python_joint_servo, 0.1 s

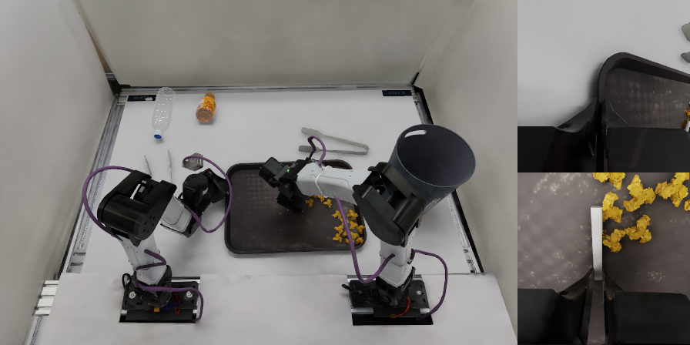R joints 49 109 69 -43 23 81, 260 -61 20, 37 -17 -91, -55 -84 -6, 8. L joints -23 103 20 59 -3 -44, 344 143 21, 86 -30 -41, 2 -79 62, 7. Camera -179 21 945, 52 2 -86, 0 -100 -2
right.servo_j([0.855, 1.899, 1.197, -0.747, 0.396, 1.412])
right.gripper.move(0.008)
left.servo_j([-0.400, 1.797, 0.343, 1.024, -0.058, -0.775])
left.gripper.move(0.007)

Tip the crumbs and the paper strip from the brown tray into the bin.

right.servo_j([0.893, 1.789, 1.059, -0.819, 0.402, 1.523])
right.gripper.move(0.000)
left.servo_j([-0.399, 1.809, 0.344, 1.024, -0.050, -0.770])
left.gripper.move(0.000)
